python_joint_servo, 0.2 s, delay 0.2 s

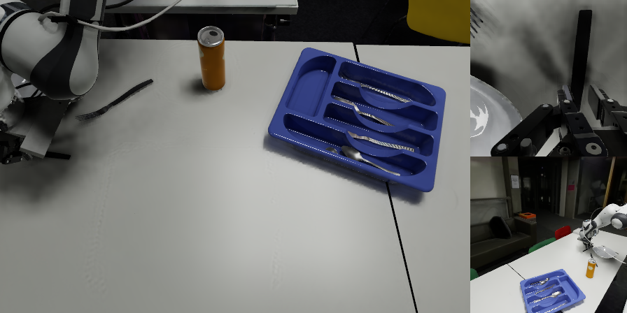R joints -1 55 -29 -89 14 142 70, 622 -340 19, -5 -26 -97, 99 -14 -2, 24. Camera 927 94 596, -45 1 -89, 0 100 1
arm.servo_j([-0.013, 0.958, -0.498, -1.562, 0.246, 2.475, 1.217])
arm.gripper.move(0.024)

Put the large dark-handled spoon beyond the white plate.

arm.servo_j([0.077, 0.786, -0.566, -1.652, 0.202, 2.381, 1.237])
